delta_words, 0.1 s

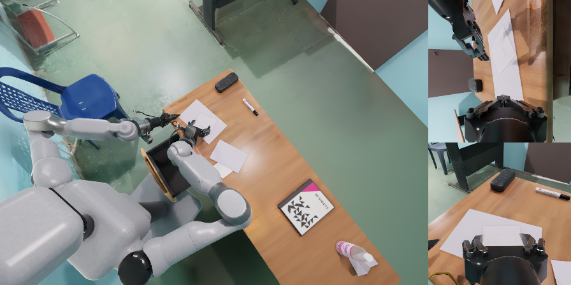R -60 1075 388, 29 67 69, 92 0 -38, 78. L -190 1082 436, 73 50 47, -42 87 -27, 0. Camera 1138, 0 97 25, 100 0 0

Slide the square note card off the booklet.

R down 3 away 4 tipaway 0 close 1 L away 1
